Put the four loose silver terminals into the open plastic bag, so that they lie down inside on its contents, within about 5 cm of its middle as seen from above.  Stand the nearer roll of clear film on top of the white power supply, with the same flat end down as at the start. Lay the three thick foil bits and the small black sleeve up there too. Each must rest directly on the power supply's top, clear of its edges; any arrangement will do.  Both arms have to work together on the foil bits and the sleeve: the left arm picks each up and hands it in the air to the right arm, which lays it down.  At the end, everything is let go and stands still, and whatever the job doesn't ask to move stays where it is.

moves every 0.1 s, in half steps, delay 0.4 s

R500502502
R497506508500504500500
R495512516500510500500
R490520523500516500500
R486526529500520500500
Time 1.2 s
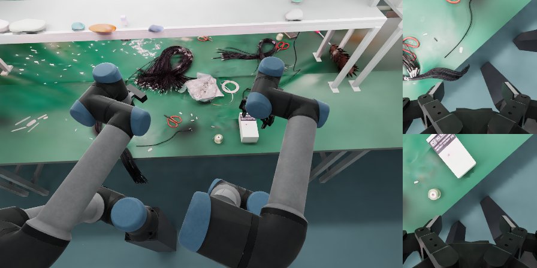C557 R554690381500600500578500437085 L429689374502600501577499437085

R482534537498522500500
R477542541498526502500
R473550546498530502500
R467554548500534500500
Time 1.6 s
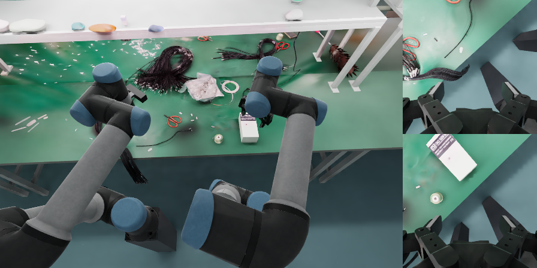C557 R553692385500600500573500432085 L429689374502600501577499437085

R461560550498536500500
R455566547498538500500
R451572547498540502500
R445576545500542500500
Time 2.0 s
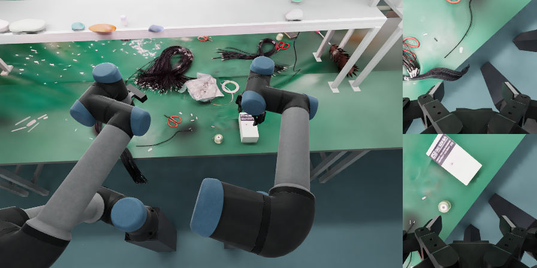C557 R549700394500600500558500419085 L429689374502600501577499437085

R441580540498542500500
R436582536498542500500
R434584532498542502500
R432584526498542502500
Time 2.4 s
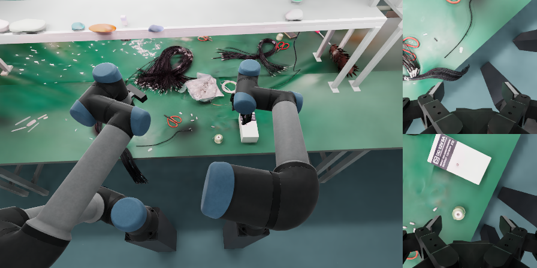C557 R540711404500600501536501407085 L429689374502600501577499437085

R433584520498542500500
R433584514498540500500
R433582508498538500500
R436578502498536500500
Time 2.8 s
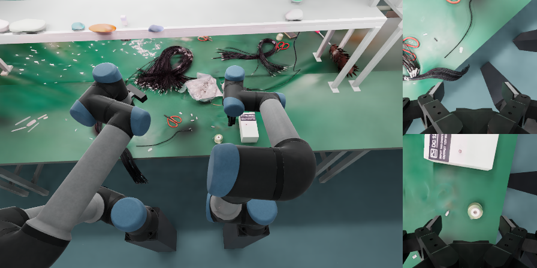C557 R530723410500600501513501401085 L429689374502600501577499437085

R440572498498534500500
R446566495498530500500
R452560493498526500500
R458552491498522500500
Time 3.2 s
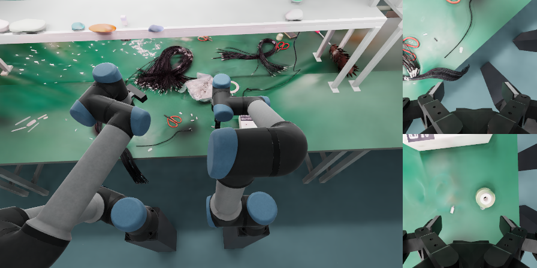C557 R518737414500600501488501401085 L429689374502600501577499437085

R467544490498518500500
R477534490498514500500
R487524491498508500500
R495514492
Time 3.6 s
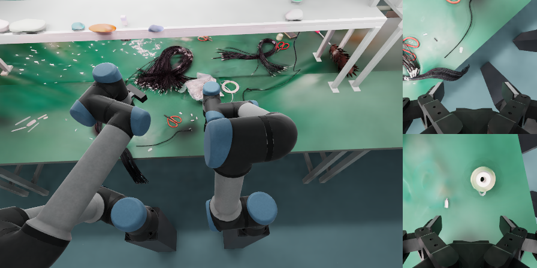C557 R508749414500600501468501405085 L429689374502600501577499437085

R499508492
R499506492
R499506492
R498504494
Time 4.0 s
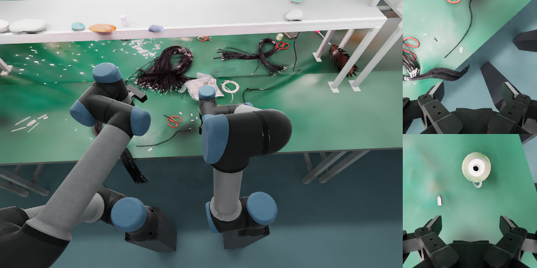C557 R505752414500600501462501408085 L429689374502600501577499437085

R500502496
hold
hold
hold
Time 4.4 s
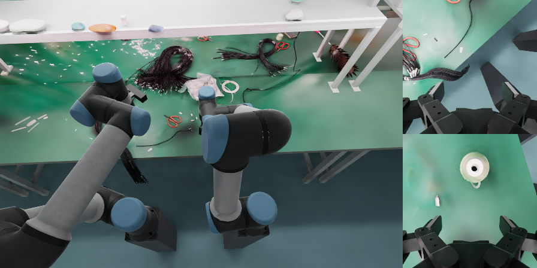C557 R505753413500600500462500408085 L429689374502600501577499437085

hold
R520510529
R561530582
R579540605
R556526570
R519506523
R502496504
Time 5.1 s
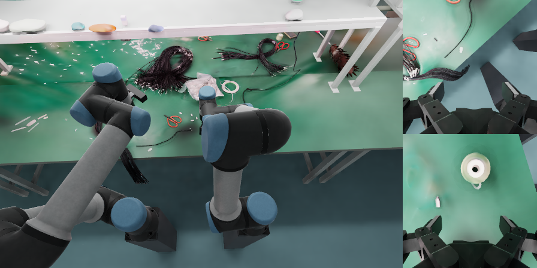C557 R508755418500600500462500407085 L429689374502600501577499437085

R502498504
R502498504
hold
hold
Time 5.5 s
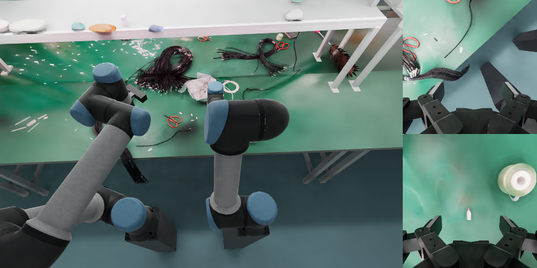C557 R515759426500600500462500408085 L429689374502600501577499437085

hold
R500504502500500500460
R500508502500500500460
R500510502500502500460
R500510502500502500460
R500510500500502500470
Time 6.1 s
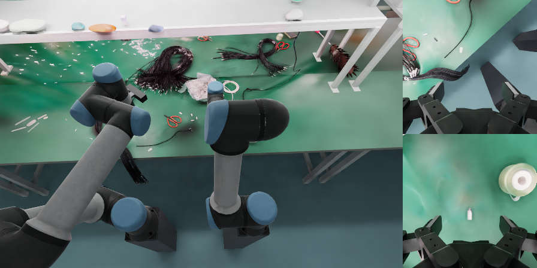C557 R515759426500600500462500408082 L429689374502600501577499437085

R500510500500500500481
R500508500500500500495
R500510498
R500510498
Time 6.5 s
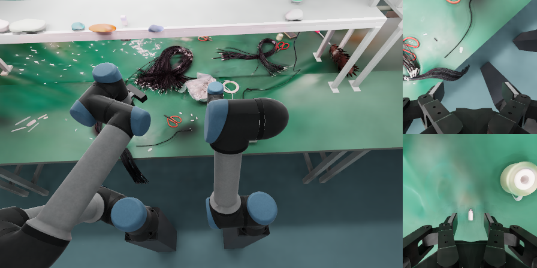C557 R515760427500600500461500408026 L429689374502600501577499437085

R500510498
R500508498
R500508496
R500508496
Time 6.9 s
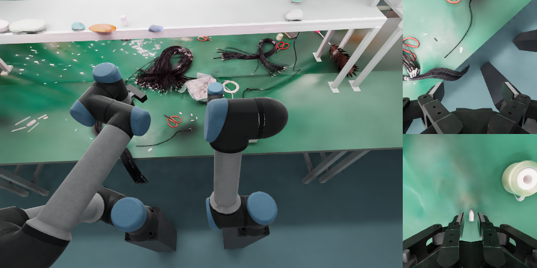C557 R515761427500600501461501408021 L429689374502600501577499437085

R500510496
R500510498
R500510496
R500510496
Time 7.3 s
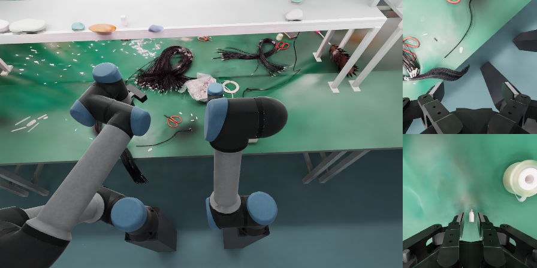C557 R515762427500600501461501408021 L429689374502600501577499437085

R500510496
R500508498
R500506496
R500504496
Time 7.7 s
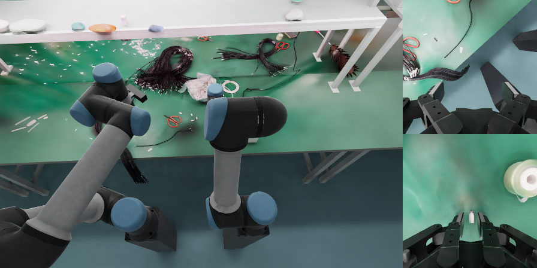C557 R515763427500600501461501408021 L429689374502600501577499437085

R500504498
hold
hold
hold
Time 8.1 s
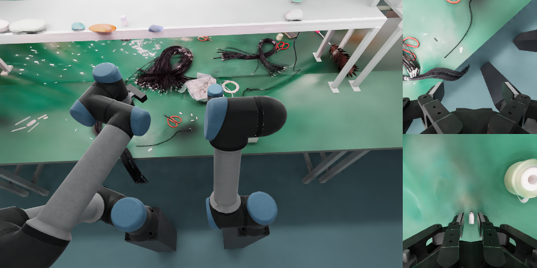C557 R515763427500600501461501408021 L429689374502600501577499437085

hold
R500500498500500500479
R500500498500500500479
R500500500500500500481
R500500500500500500493
R500500500500500500492
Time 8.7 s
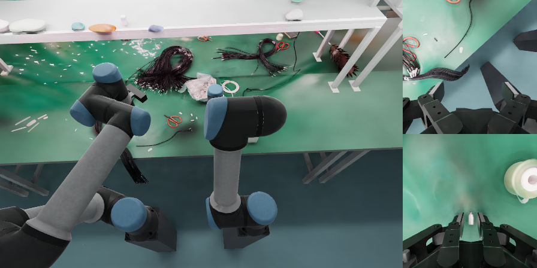C557 R515764427500600500461500408019 L429689374502600501577499437085

R500500500500500500492
R500488500
R500476500
R500466500
R500476502
R500486504
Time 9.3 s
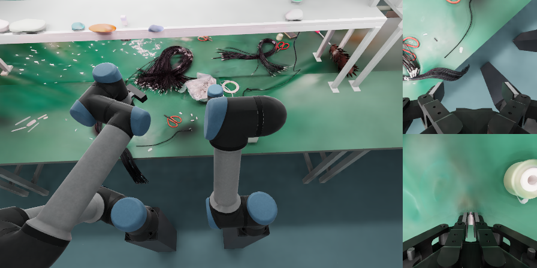C557 R515764427500600500461500408008 L429689374502600501577499437085

R500494504
R500496504
R500496504
R500496504
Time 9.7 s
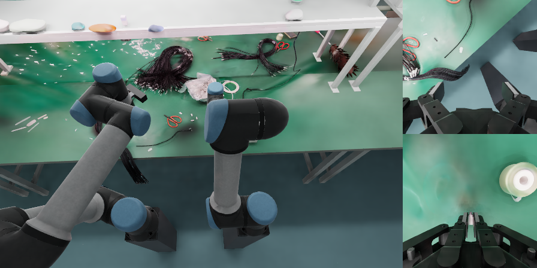C557 R515760426500600500461500408008 L429689374502600501577499437085

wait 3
R497492518504494500492
R490478561510482501492
R478458621522462499492
R467438670530446496492
R457424694537436490492
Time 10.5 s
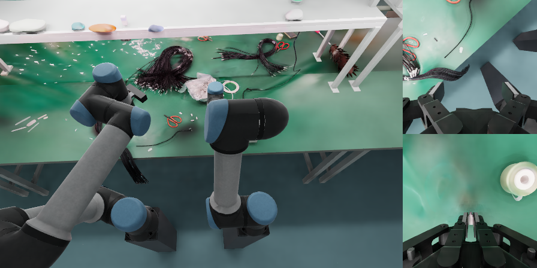C557 R515759427500600501462501408008 L429689374502600501577499437085

R451416695539436488492
R451420673537440486492
R457432638529450488492
R470458586519468489492
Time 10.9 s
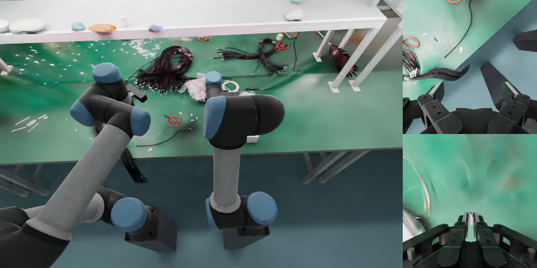C557 R511748454499598518490518402008 L429689374502600501577499437085

R485484539508486495492
R493502508
R496506500
R496506498
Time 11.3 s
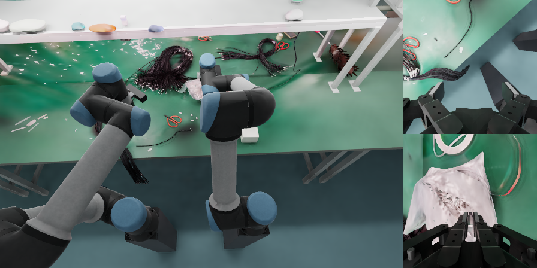C557 R503735481498593537523536410008 L429689374502600501577499437085

R496506498
R498506498
R498504500
hold
hold
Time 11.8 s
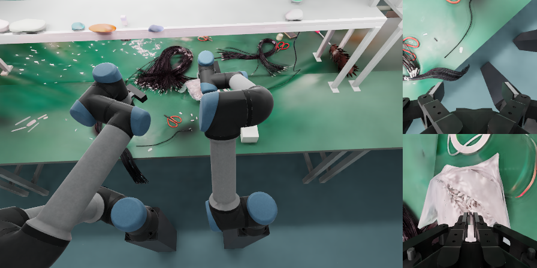C557 R503734483498593538524537410008 L429689374502600501577499437085

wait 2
R499532510
R500590528
R500614534
R501574522
R501520508
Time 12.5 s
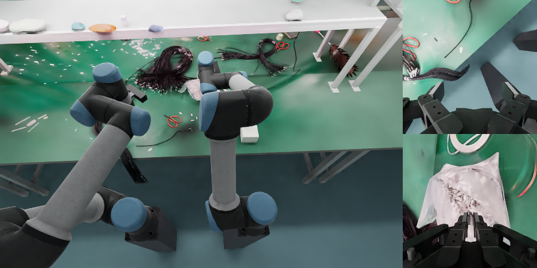C557 R502736483498593538524537410008 L429689374502600501577499437085

R502496502
R502496502
R502496502
hold
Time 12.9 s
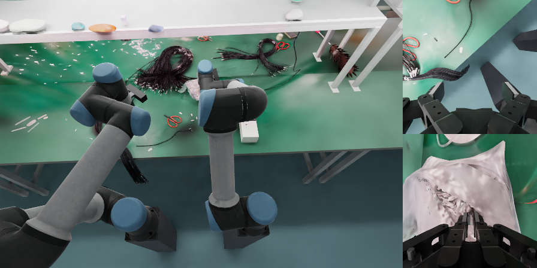C557 R502751487498593537524536410008 L429689374502600501577499437085

hold
hold
hold
R500498500500500500514
R500498500500500500513
R500498500500500500513
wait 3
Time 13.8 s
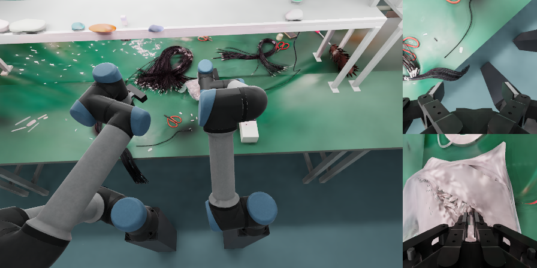C557 R502750487498593537524537410019 L429689374502600501577499437085

hold
hold
hold
R500478500
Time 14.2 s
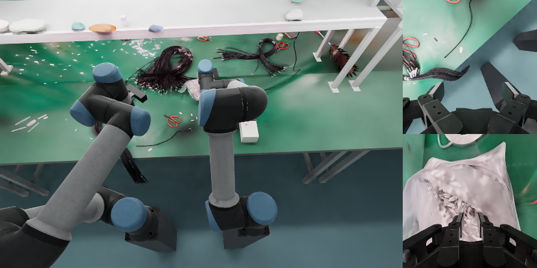C557 R502750487498593537524537410021 L429689374502600501577499437085

R500420500
R499350492
R499306482
R502312472
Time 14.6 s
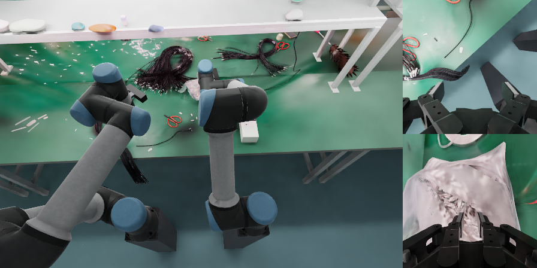C557 R502750487498593537524537410021 L429689374502600501577499437085

R502364474
R499434484
R498484496
hold
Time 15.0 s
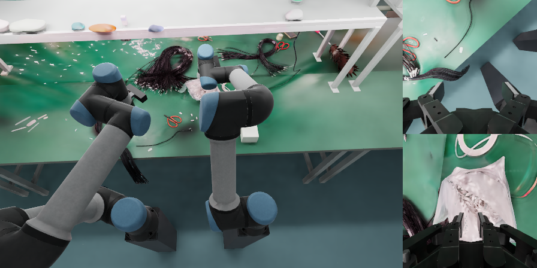C557 R502724485498593537524537410021 L429689374502600501577499437085

hold
R498504500
R498504500
R498504500
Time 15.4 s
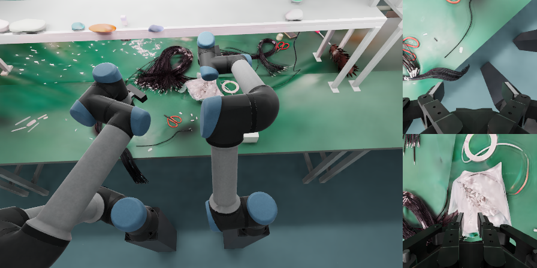C557 R503711482498593537524537410021 L429689374502600501577499437085

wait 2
R485534479492500501500
R451612423476502502500
R416702346458506503500
R434658375466506502500
R438664348462508500500
R449654336462508498500
R457634355468506498500
R480572412482504497500
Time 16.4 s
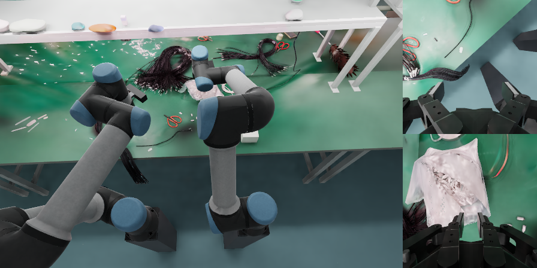C557 R493732467497597522522522405021 L429689374502600501577499437085

R492526467492500497500
R494522474494500500500
R500504498
R502504496
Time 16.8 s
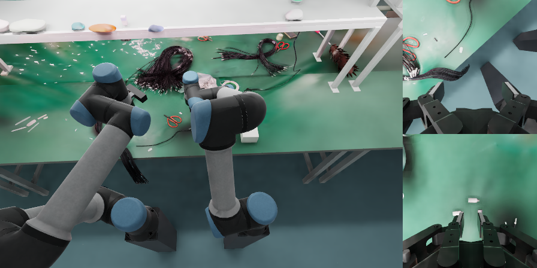C557 R485756442499600503518503402021 L429689374502600501577499437085

R502502496
R502502498
hold
hold
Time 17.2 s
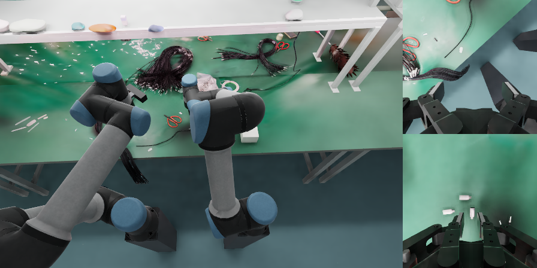C557 R484759439499600500518501402021 L429689374502600501577499437085

R502504498
R500508498500502500500
R500510498
R500510500500504500500
R500510498
R500510498
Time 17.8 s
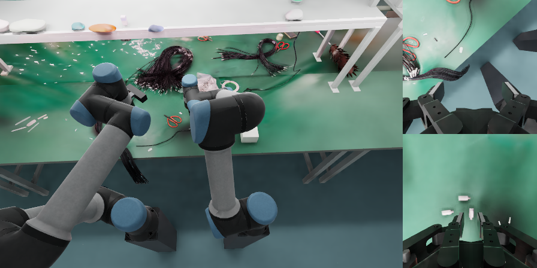C557 R484759438499600500518500402021 L429689374502600501577499437085

R500508498
R500508498
R500508498
R500510500
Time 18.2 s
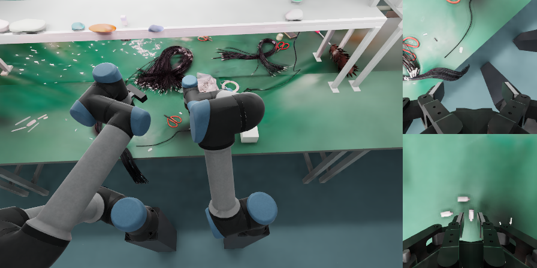C557 R484761438499600500516501401021 L429689374502600501577499437085

R500510500
R500510500
R500508500
R500508500
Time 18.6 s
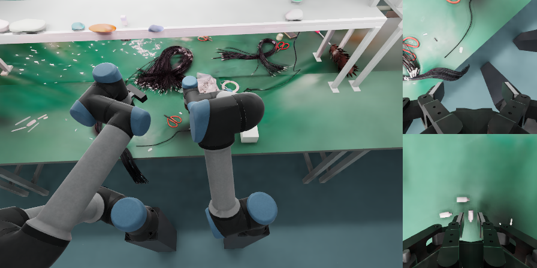C557 R484762438499600500516501401021 L429689374502600501577499437085

R500508500
R500508498
R500508498
R500506498
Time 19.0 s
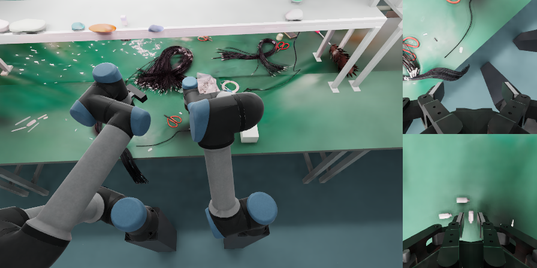C557 R484763438499600500516500401021 L429689374502600501577499437085

R500504500
hold
hold
hold
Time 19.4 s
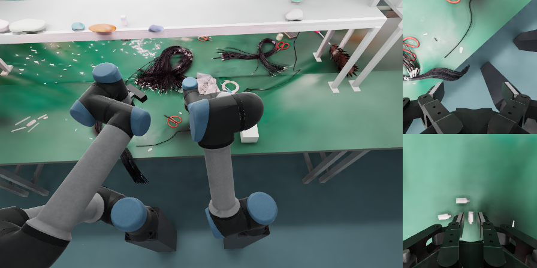C557 R484763438499600500516501401021 L429689374502600501577499437085

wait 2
R500502500500502500479
R500500500500502500479
R500500500500502500481
R500500500500500500493
R500500500500500500492
R500500500500500500492
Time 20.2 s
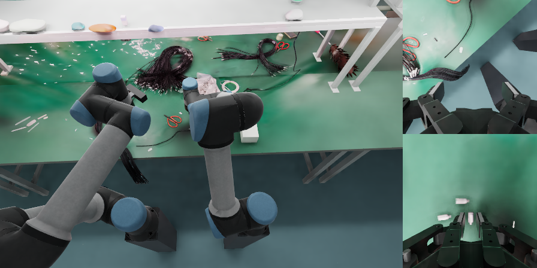C557 R484764438499600500515500401008 L429689374502600501577499437085

R500488500
R500476500
R500466500
R498462502
R498460504
R498460504
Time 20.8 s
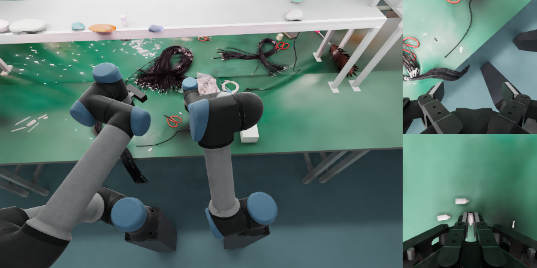C557 R484763438499600500515500401008 L429689374502600501577499437085

R498460502
R498466502
R498476504
R498488504
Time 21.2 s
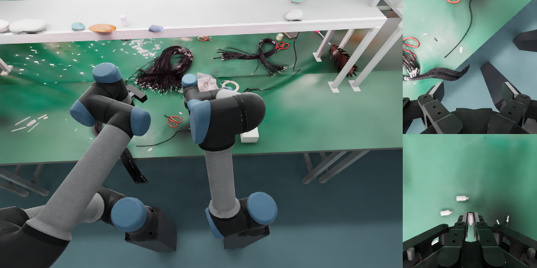C557 R484758438499600500515500401008 L429689374502600501577499437085

R498492504
R500492502
R500492502
R498494502
